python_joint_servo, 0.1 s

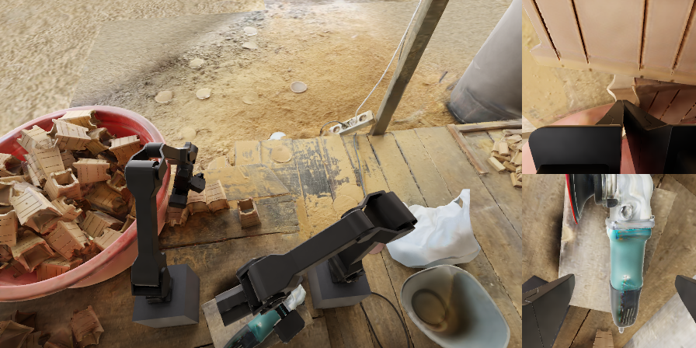R joints 109 83 57 -65 0 167, -76 -39 262, 0 -1 -100, -85 -53 1, 86. L joints -8 136 80 -38 -20 87, 382 265 75, -3 35 -94, -99 9 6, 0. Camera -192 -24 1009, 56 -4 -83, -10 -99 -2
right.servo_j([1.896, 1.457, 0.998, -1.127, -0.008, 2.910])
right.gripper.move(0.086)
left.servo_j([-0.147, 2.382, 1.391, -0.661, -0.352, 1.513])
left.gripper.move(0.000)

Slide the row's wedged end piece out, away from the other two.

left.servo_j([-0.152, 2.290, 1.206, -0.532, -0.358, 1.509])
